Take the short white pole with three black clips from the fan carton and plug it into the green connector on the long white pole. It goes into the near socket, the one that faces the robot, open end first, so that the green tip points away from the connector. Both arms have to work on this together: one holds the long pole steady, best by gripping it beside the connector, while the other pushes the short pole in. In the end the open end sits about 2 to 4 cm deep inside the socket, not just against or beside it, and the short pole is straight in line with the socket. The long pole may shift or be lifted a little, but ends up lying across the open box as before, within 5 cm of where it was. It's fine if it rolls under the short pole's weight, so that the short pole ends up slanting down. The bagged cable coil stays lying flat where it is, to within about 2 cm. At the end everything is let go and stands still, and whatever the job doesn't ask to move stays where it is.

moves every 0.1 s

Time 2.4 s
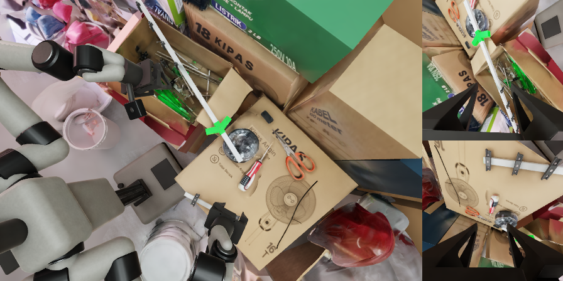C584 R522666217536591522411525538056e472624138 L469647306546589494412545486063e357621313

R505524499491494503500 L515517496489497504500
R503524498494491502500 L515516496490497503500
R507529496495486501500 L521518496485496503500
R502525496497491502500 L516517497489497504500e518486502
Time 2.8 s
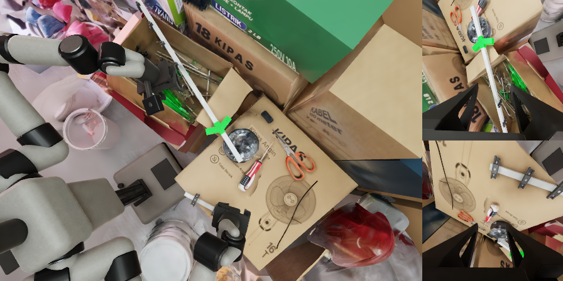C584 R525677215530594517406526523055e474623140 L477654305542588481411537473062e365618315

R498523495499489501492 L516519496489497504494e519485502
R502522493500483498492 L523515493485497503494
R499519494502478497495 L528517494483496503494
R496513497504472495500e485412515 L525526494482495505500
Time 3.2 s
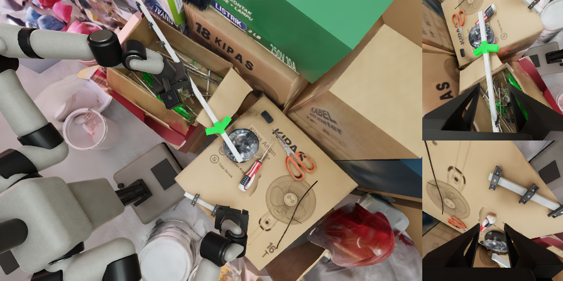C584 R526687212528594519404526511047e474615141 L485660304540585465412525460054e375615315

R488515492503468496500e482408525 L524529493481496506495e535495499
R484516482501469497500e482419531 L526526493482496505500e537493497
R488510476498474498500e487440534 L526520494484496504495
R494505482496482498500 L524514492486497502500
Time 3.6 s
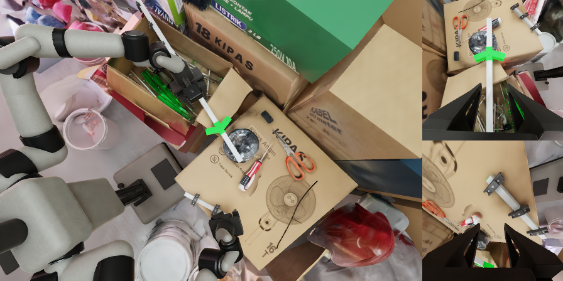C584 R521694208521593530407528478047e470591149 L495668303538577449414510450048e387614315

R497506490497489500500 L515514495490498503500
R493511488497490503500e503485527 L507515496493499503500e517495496
R493510488497488504500e504483534 L506509496494499501500e514490496
R496508488496490503500 L507501497497500500500
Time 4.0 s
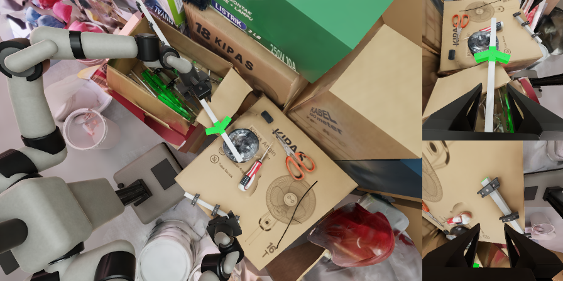C584 R517697205512595530412524459047e470585160 L499675302537572441416499446047e394615314

R498506490496492502500 L506497496
R496504493498492503500 L503498499
R497504493498492503500e504494525 L501498499
R498505492497493502500e504496524 L501499498e504491497
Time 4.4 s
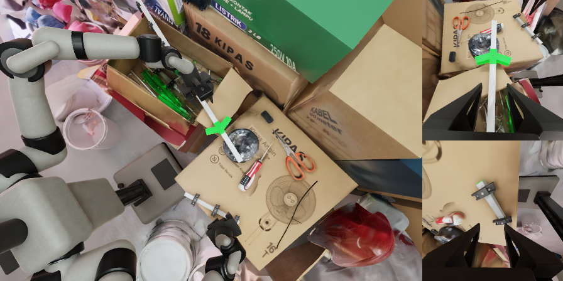C584 R516698203506596529416520450047e472583167 L500674302537571441416500447047e395614313

R499504494498495502500 L501499498e504490497
R500502496499495501500 L501498498
R499502496499494502500e503499520 L501498498
R498502498499496502500e503498520
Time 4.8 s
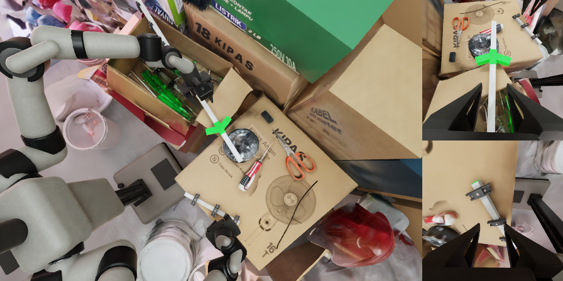C584 R514700201500597526420515442047e473583173 L500674302537571440415500447047e396612313

R502502497
R503500500
R503500501
R503499501
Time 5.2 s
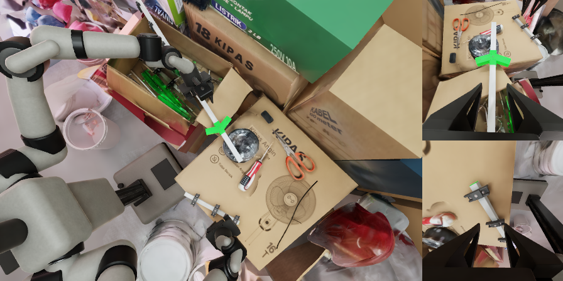C584 R514700200499597525420515441047e473582175 L500673301537571440415500447047e396612313

R503499501
R503500500
hold
hold
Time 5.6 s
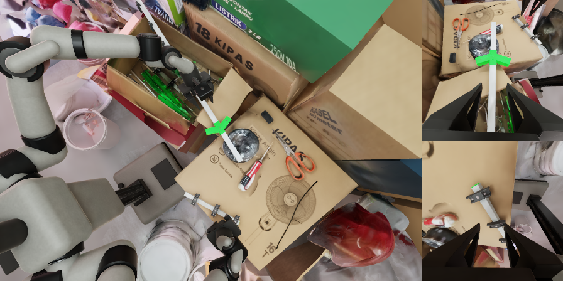C584 R514700200500597525420515442047e473583175 L500673302537571440415500447047e396612313

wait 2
R501502501501497502500 L502505497
R501505501502494504500 L505509495
R501510499503490507500e514516515 L508516491
R500515498503487510500e518523522 L509523488499501501500
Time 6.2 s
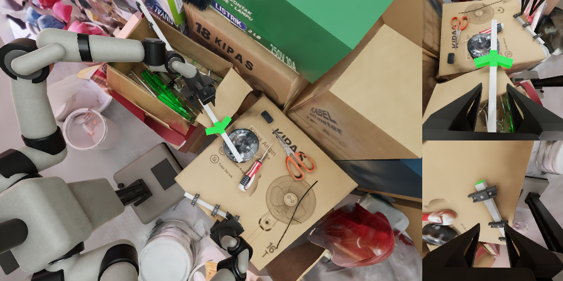C584 R516702202491595531426514435047e477587177 L502678299537571440415500447047e399613312

R501518498501489507495 L508522490
R497520499501493505495 L506520493
R493518501500496504493 L504515496499500499494
R495516501e506511506 L502513497499499499494
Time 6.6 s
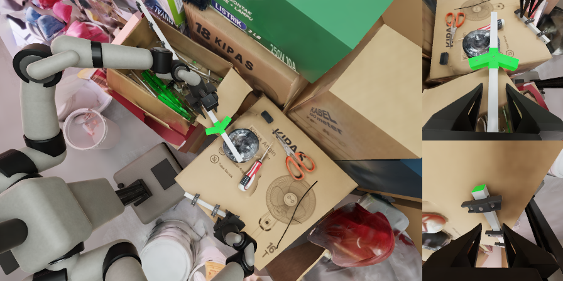C584 R515709202483593531431511428039e482595181 L504685296537571439415499448042e403617311

R497511502499500501495 L501509498500499500495e506499498
R500507501 L501506499e506496497
R500503500500500500483 L501501499500501500483
R500502499500500499484 L501498499500501500484
